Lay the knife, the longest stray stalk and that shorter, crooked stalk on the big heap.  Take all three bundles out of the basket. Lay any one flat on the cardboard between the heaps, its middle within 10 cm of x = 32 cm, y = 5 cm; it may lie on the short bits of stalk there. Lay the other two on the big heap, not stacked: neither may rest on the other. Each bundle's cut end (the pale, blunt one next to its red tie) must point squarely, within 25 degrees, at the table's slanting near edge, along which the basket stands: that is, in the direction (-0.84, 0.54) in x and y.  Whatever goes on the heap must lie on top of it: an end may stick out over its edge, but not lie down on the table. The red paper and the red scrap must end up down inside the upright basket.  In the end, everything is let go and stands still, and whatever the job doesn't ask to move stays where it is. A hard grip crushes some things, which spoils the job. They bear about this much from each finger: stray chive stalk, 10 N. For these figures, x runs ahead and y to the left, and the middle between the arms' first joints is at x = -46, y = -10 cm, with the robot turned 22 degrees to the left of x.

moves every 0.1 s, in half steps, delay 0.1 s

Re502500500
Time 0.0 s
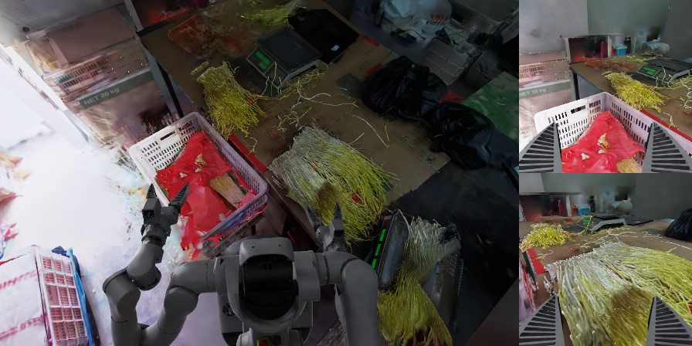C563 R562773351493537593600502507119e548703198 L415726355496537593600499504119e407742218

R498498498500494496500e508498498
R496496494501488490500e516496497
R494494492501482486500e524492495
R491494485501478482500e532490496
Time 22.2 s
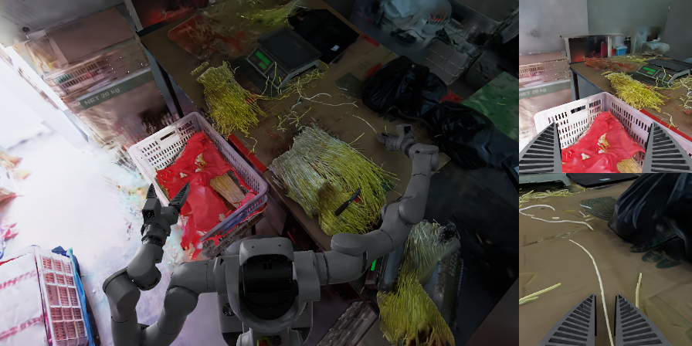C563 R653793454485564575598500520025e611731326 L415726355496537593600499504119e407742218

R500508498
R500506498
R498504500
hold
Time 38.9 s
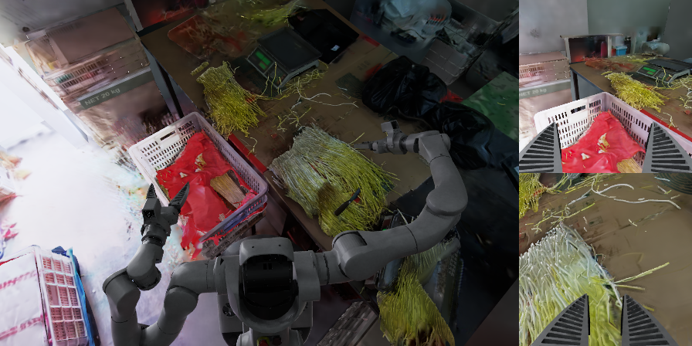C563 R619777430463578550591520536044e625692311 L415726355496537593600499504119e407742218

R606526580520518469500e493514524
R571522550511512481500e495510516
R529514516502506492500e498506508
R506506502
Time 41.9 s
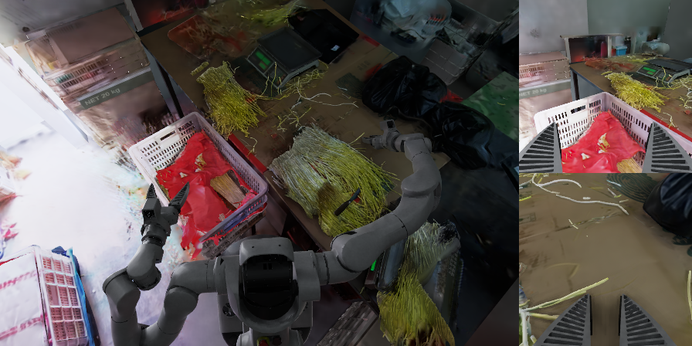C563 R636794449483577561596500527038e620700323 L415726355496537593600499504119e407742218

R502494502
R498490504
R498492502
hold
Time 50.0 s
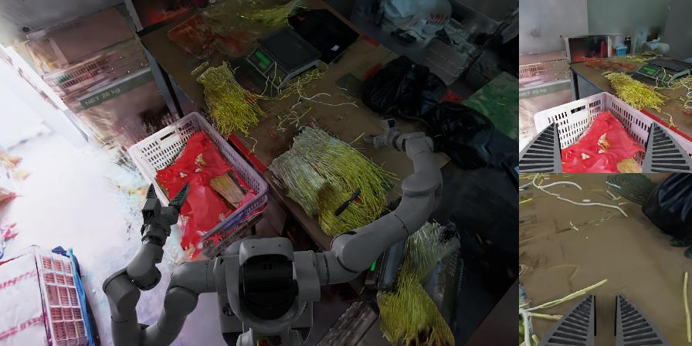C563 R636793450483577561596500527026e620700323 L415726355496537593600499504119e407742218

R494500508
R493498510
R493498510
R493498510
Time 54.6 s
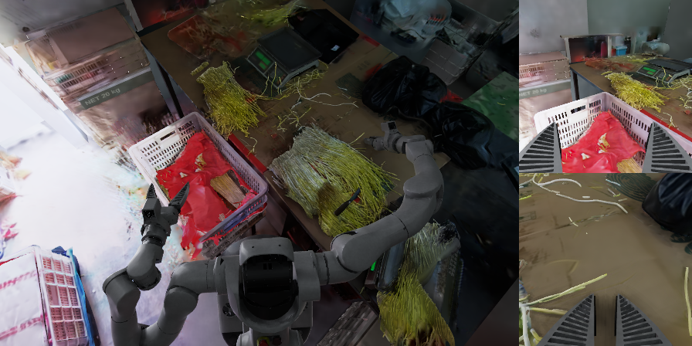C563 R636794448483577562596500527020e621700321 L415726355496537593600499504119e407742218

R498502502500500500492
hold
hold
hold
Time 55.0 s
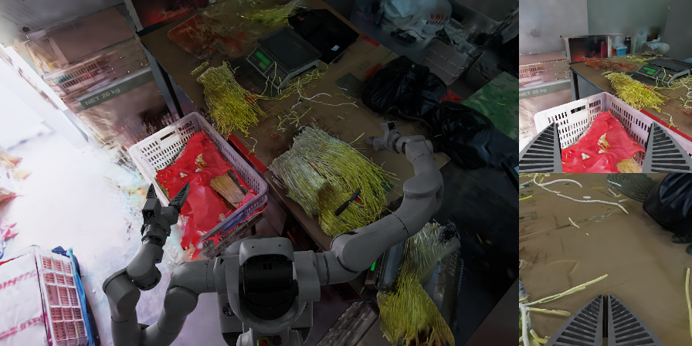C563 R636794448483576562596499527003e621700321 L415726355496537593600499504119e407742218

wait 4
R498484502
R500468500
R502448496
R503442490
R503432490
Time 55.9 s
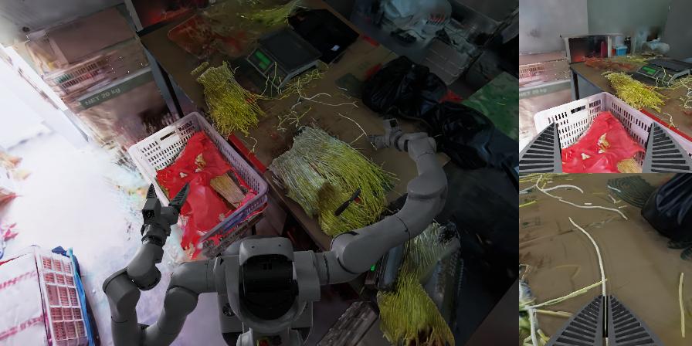C563 R636788448483577562596499527003e622698320 L415726355496537593600499504119e407742218

R503428488
R500454494
R498478500
hold
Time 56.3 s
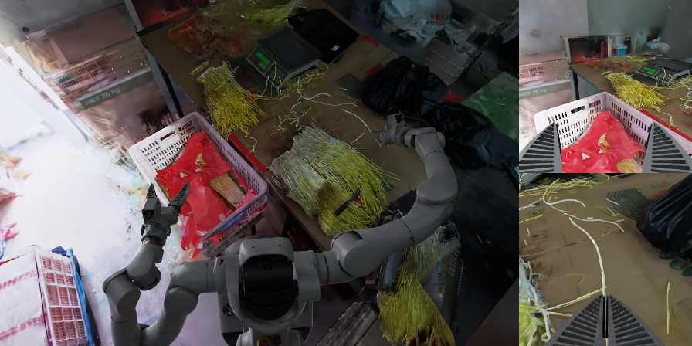C563 R637778446483576562596499527003e623694316 L415726355496537593600499504119e407742218

hold
R500502498
R500504498
hold
hold
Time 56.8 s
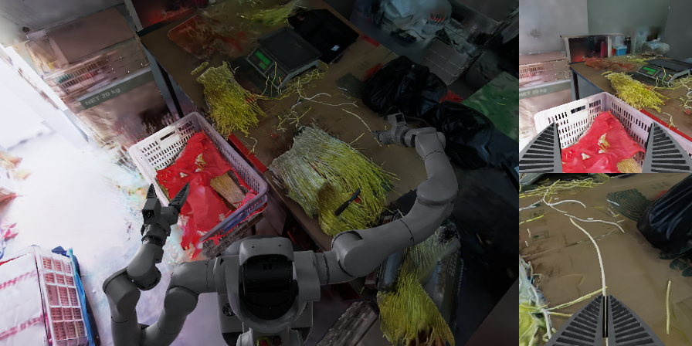C563 R637778446483576562596499527003e624693316 L415726355496537593600499504119e407742218

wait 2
R475502485496498506500e502496494
R409504443485490521500e507488480
R328496390472480538500e512480465
R274474349465474546500e515478455
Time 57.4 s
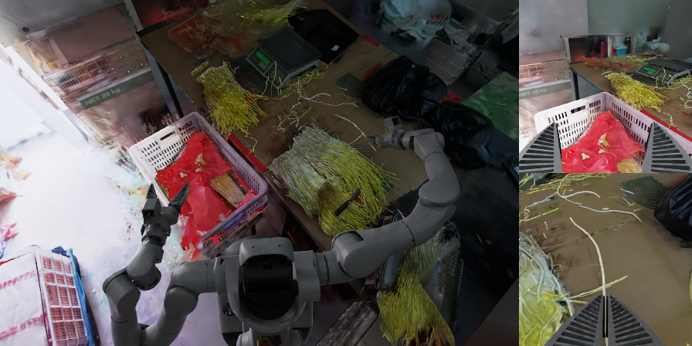C563 R625781437473580554594511531003e624692314 L415726355496537593600499504119e407742218

R261450332465470548500e515482451
R288432348472470542500e510490461
R364442398482480527500e505496476
R442466459493492512500e503500490
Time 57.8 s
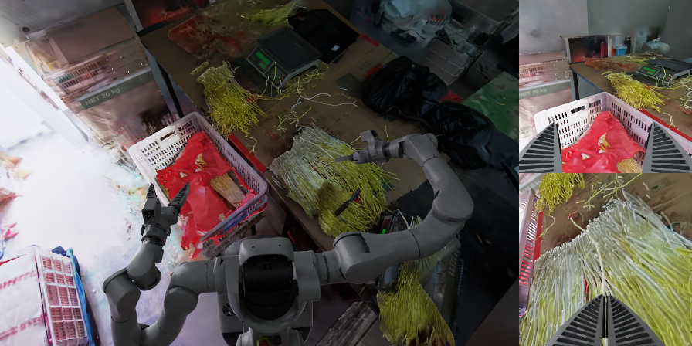C563 R583775405442577526579546541003e627689306 L415726355496537593600499504119e407742218

R484484495
R496494504
R496494504
R496494504
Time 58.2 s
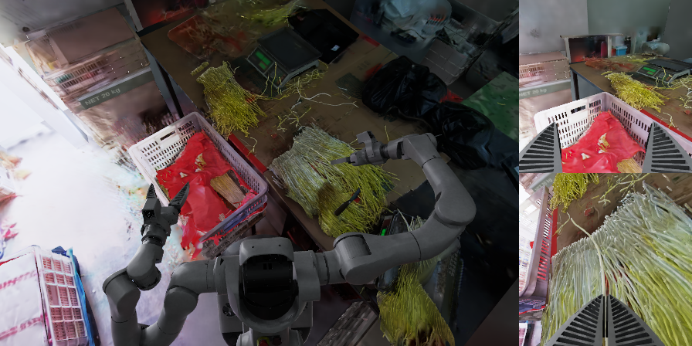C563 R579772401439576524577549541003e627689305 L415726355496537593600499504119e407742218

R496494504
R498496502
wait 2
R502516498
R504534496
R506548494
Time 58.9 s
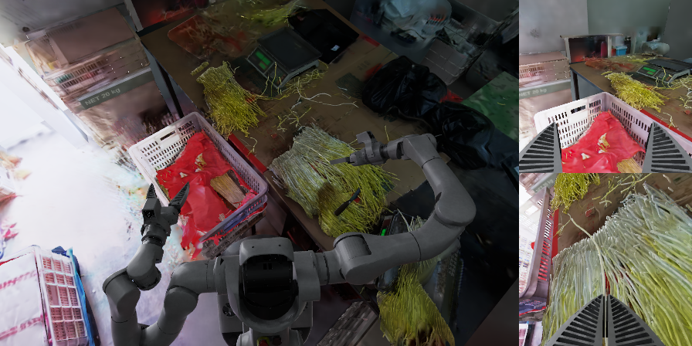C563 R579773402438575524576549542003e627690304 L415726355496537593600499504119e407742218

R507552490
R509554488
R509554488
R506538492498500498518e500522498
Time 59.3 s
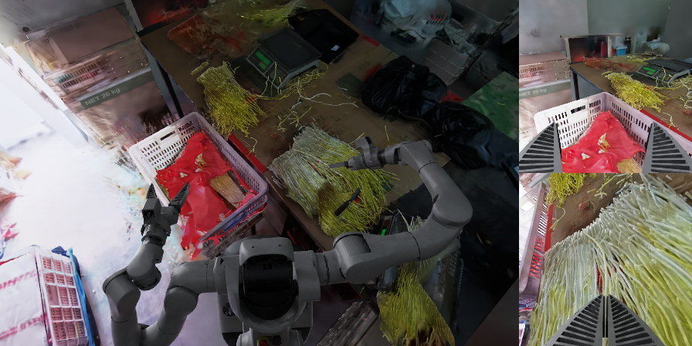C563 R579781401438575524576549542003e627693304 L415726355496537593600499504119e407742218

R506520494498500498518e500516498
R502512492498500500511
R504510492
R502506496
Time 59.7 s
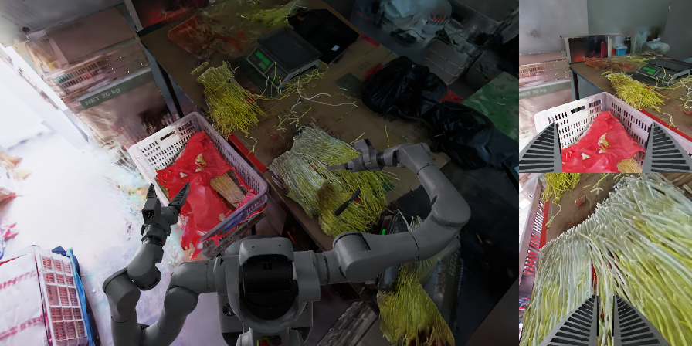C563 R580784401439575524577549542019e627696304 L415726355496537593600499504119e407742218

R502506496
R502504498
R506472496500500500513
R510440497500500500513
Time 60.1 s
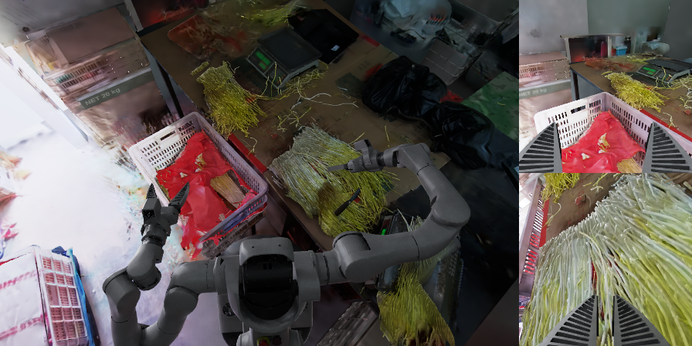C563 R580784400439576523577549542022e627696304 L415726355496537593600499504119e407742218

R510418501502500500520
R510416501502500500514
R504448500502500502508
R502480502
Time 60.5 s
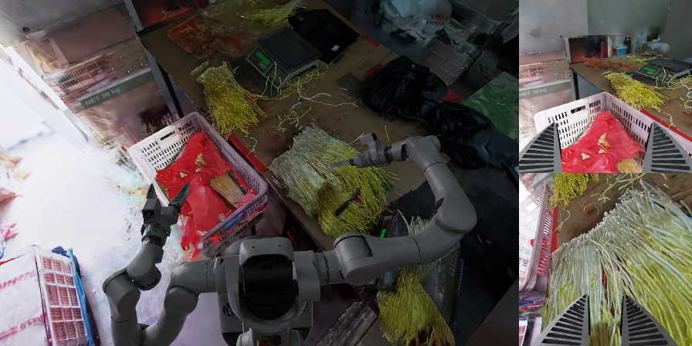C563 R582771399439575523576549542043e627694302 L415726355496537593600499504119e407742218

hold
hold
hold
R502498504e500496502
R501492518504500496500e500490506
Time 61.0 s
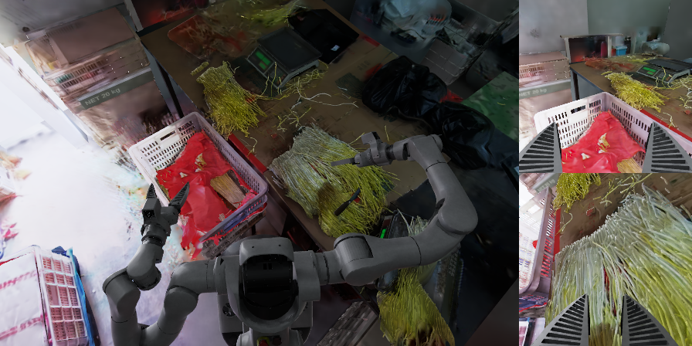C563 R583770399438575524576549542044e627693302 L415726355496537593600499504119e407742218

R496484538509500490500e497480512
R489474559515498489500e497470520
R480470573519498487500e495464526
R471464588523498483500e490458531
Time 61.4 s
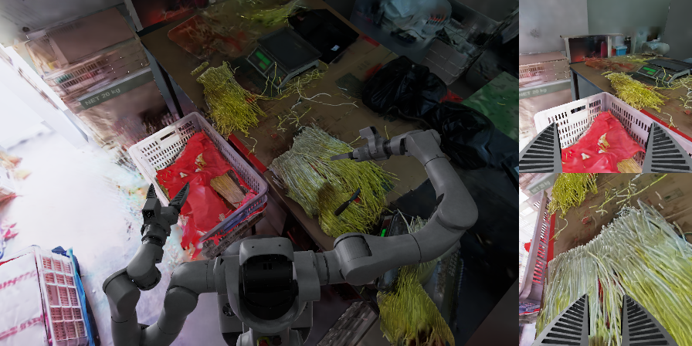C563 R582767407443577529579542545044e627689305 L415726355496537593600499504119e407742218

R456452602525498483500e486452541
R440448611525498483500e479450549
R423450616527500484500e471450556
R403454613527502485500e465450560
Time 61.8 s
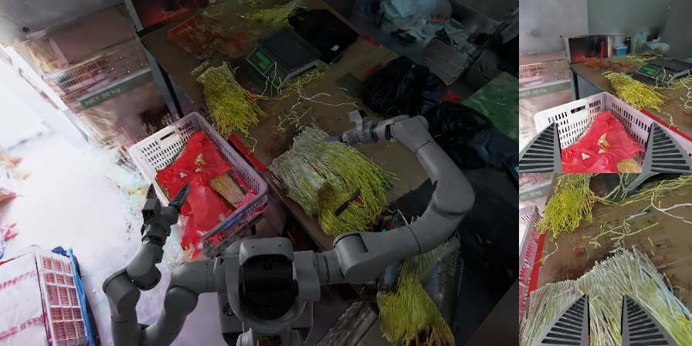C563 R573757428452577543583524550044e623680313 L415726355496537593600499504119e407742218

R384454610525502489500e456454566
R366458601523504491500e446458573
R357476586518506493500e440466575
R348490567514510495500e432472574
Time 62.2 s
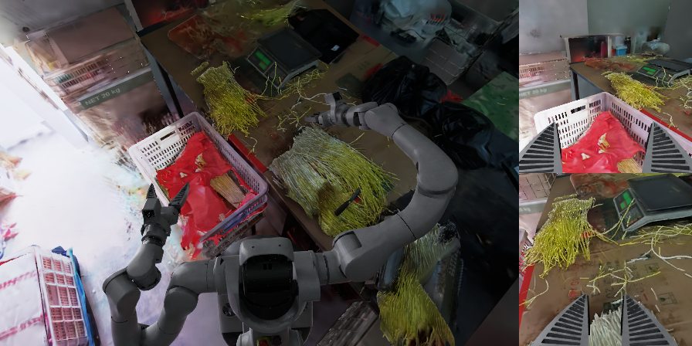C563 R551747450460571558587509549044e614672326 L415726355496537593600499504119e407742218

R345506549510512497500e426482574
R344524525506514498500e422490572
R354544504500516500500e418498567
R363560480494516500500e414506563
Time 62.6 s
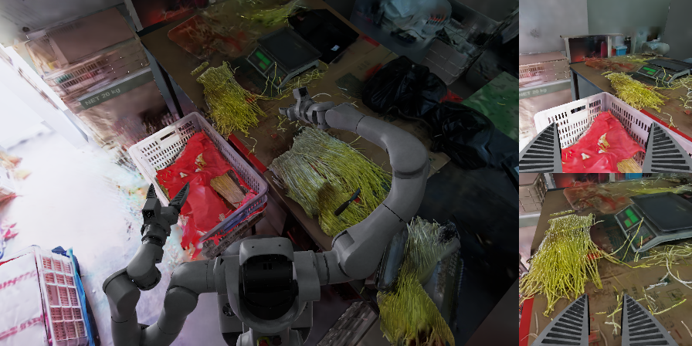C563 R523748460468568567592505539044e600668339 L415726355496537593600499504119e407742218

R378572461490518497500e415512557
R393582444486520495500e415518551
R408586429484518493500e419522544
R425586418484516493500e426524534
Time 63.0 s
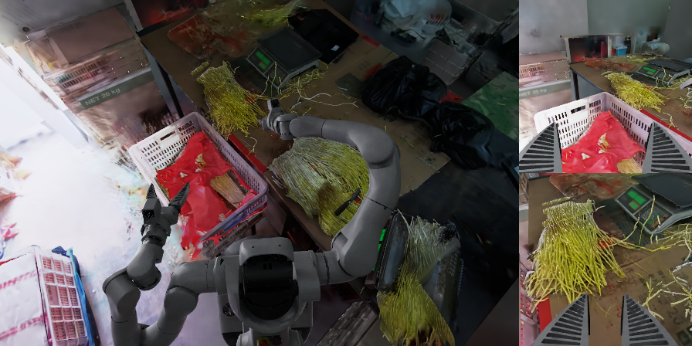C563 R502761453480573566597505524044e584670350 L415726355496537593600499504119e407742218

R441582413482516493500e436524526
R455570415484514493500e443522521
R466556426486510493500e453518515
R475542443490506495500e465514510
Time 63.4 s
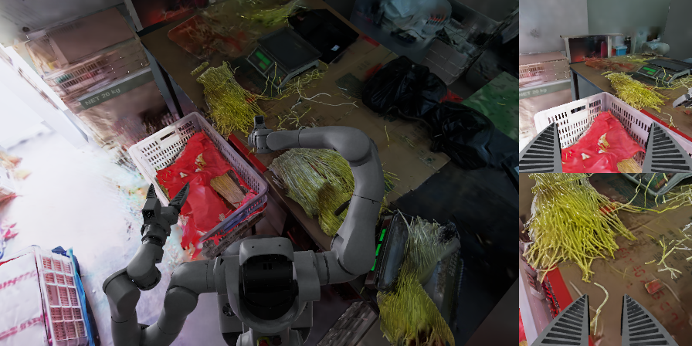C563 R493776437492580559599501512044e573674355 L415726355496537593600499504119e407742218

R482524465494504498500e478510507
R487510481e488506503
R490502493
R494500496
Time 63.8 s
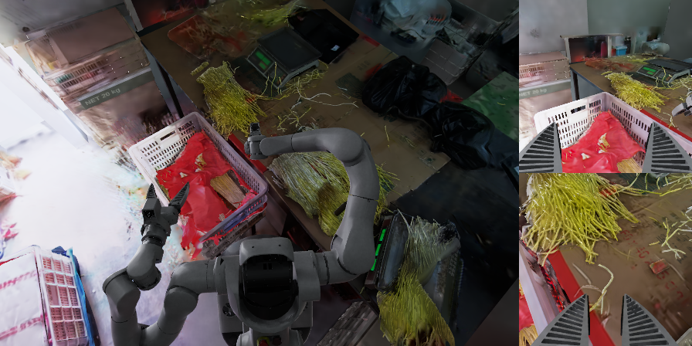C563 R491780431495583556600499510044e569675356 L415726355496537593600499504119e407742218

R494500496
R494498498
R494498498
R496500498
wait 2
R495524510500500500482
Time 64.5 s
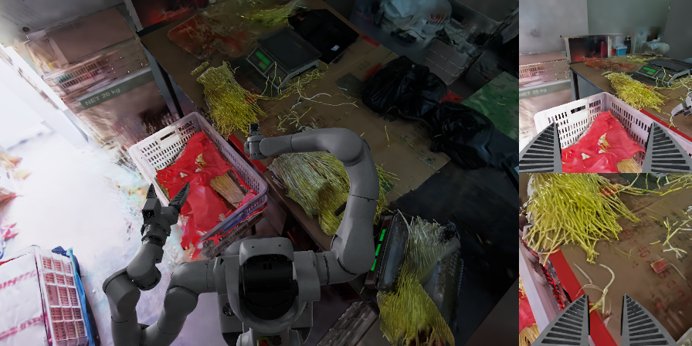C563 R491780431495583556600500510044e568676356 L415726355496537593600499504119e407742218

R495542520500500500482
R497548522500500500492
R503538514
R503530512
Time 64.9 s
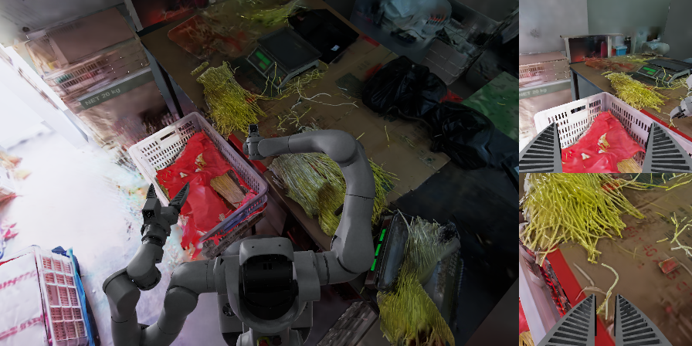C563 R489786434494583556600501510025e566680358 L415726355496537593600499504119e407742218

R503526512
R503526512
R506522508
R506518508
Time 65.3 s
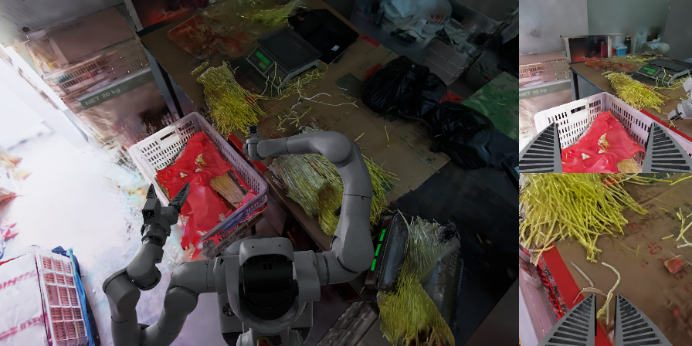C563 R489791436494583556600501509025e565683358 L415726355496537593600499504119e407742218

R506514508
R506512506
R506512502
R506512502
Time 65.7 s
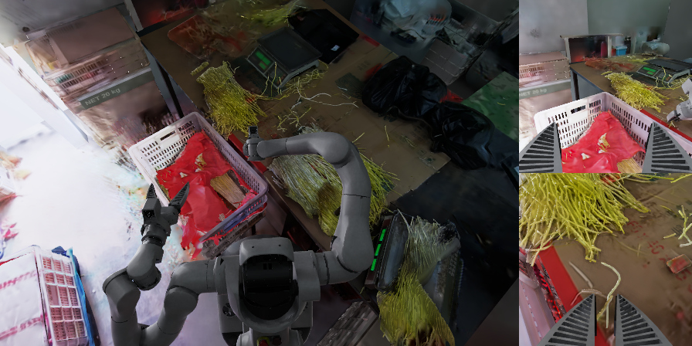C563 R489793436494583556600501509025e564685359 L415726355496537593600499504119e407742218

R506512502
R506512504
R506508504
R506504504
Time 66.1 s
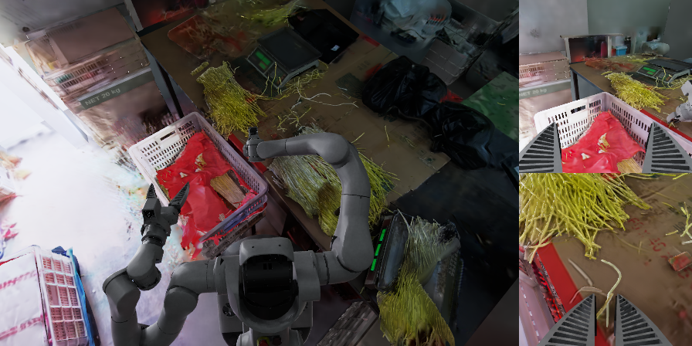C563 R489795436494583556600501509025e564686359 L415726355496537593600499504119e407742218

R506502504
R506502504
R506502504
R504502502
R504502502
R506502502
R506502502
R504502502
R504502502
R506502502
R506502502
R504504502
R504504502
R506504502
R506504502
R506504502
R504504502
R504504502
R506504502
R506504502
R506504502
R504504502
R504504502
R506504502
R500500500
hold
R500490500
R500490500
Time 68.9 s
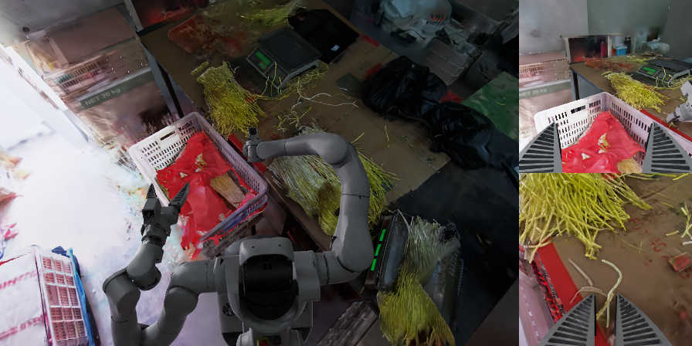C563 R489795436494583556600500510026e564686359 L415726355496537593600499504119e407742218

R500492500
R498496498
hold
R500500498
R502500498
R502502498
R502504498
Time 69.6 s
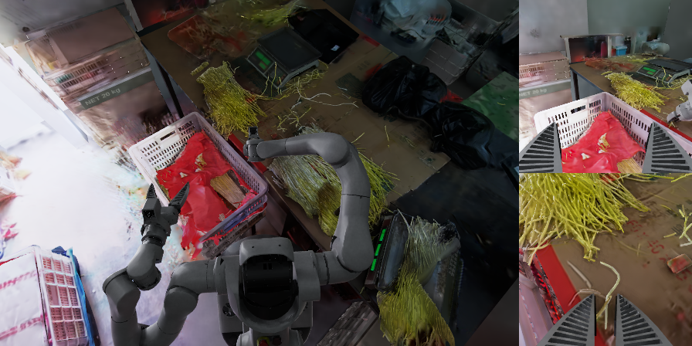C563 R489794437495582556600500509026e564686359 L415726355496537593600499504119e407742218

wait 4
R502504498
R502506498
R502508498
R502508500
R502506500
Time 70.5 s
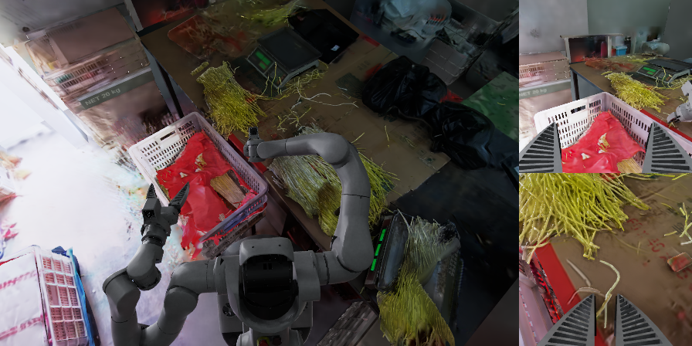C563 R489795437494583556600500510026e564686359 L415726355496537593600499504119e407742218

R502504500
R502504500
R502504500
R502504500
R502504500
R502504500
R502504500
R502504500
R502504500
R502504500
R502504500
R502504500
hold
R502502500
R502502500500500500480
R502502500500500500480
R500500500500498500493
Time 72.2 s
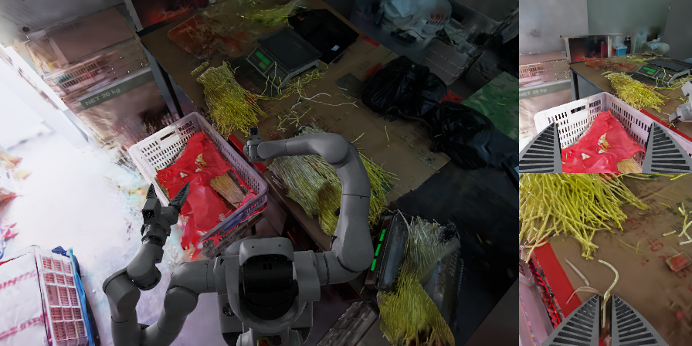C563 R490795436494583556600500510008e564686359 L415726355496537593600499504119e407742218

hold
hold
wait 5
R500482500
R502466500
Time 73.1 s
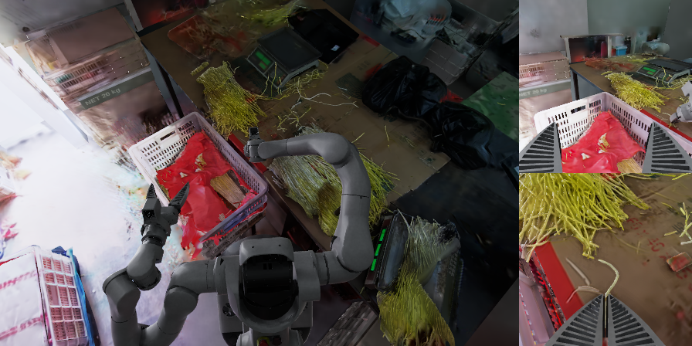C563 R490794437494583556599500511003e565685358 L415726355496537593600499504119e407742218

R504452502
R502444502
R504440502
R506438504
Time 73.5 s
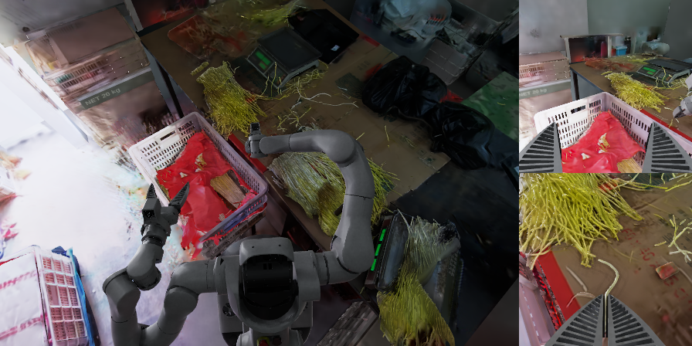C563 R492786437495583556599499510003e567681358 L415726355496537593600499504119e407742218

R502460502
R496482500
R492496496
R492496498
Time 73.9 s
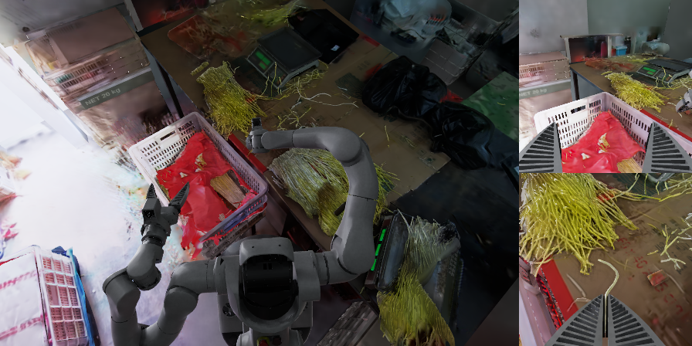C563 R493780438495583556599499510003e568677357 L415726355496537593600499504119e407742218

R492496498
R494496498
R496498498
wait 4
R530498502500504500500
R560496501500508500500
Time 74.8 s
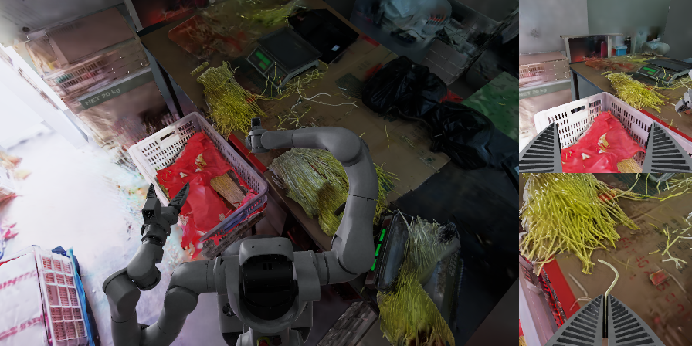C563 R493780437494583556599500510003e569677356 L415726355496537593600499504119e407742218

R582496507500510500500
R556496507500508500500
R554494507502508500500
R568496506502508500500
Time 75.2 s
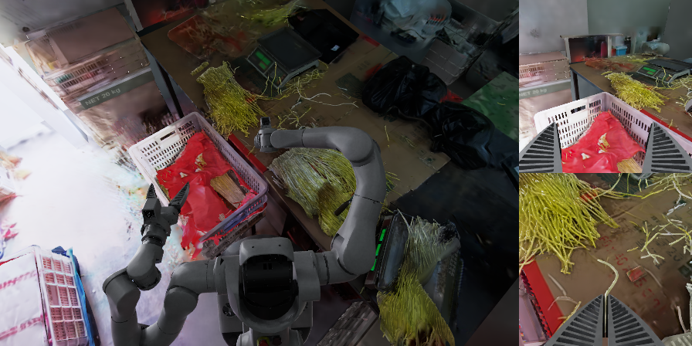C563 R503779437497583556600500505003e576675354 L415726355496537593600499504119e407742218

R584496507500510500500
R554496507500506500500
R554496505502506500500
R568498502500506500500
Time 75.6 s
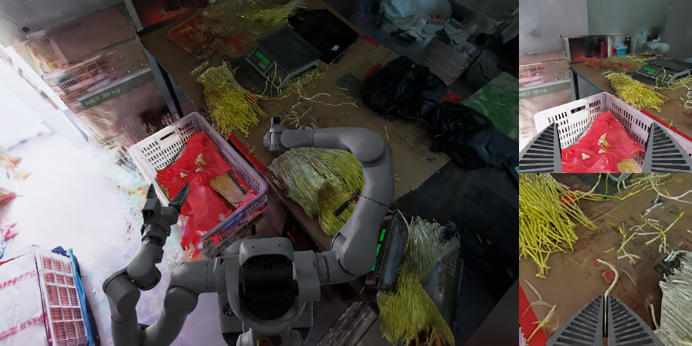C563 R515778438499583556600501500003e584673351 L415726355496537593600499504119e407742218

R580496505500510500500
R552496503500506500500
R552498501500506498500
R568498502500506498500
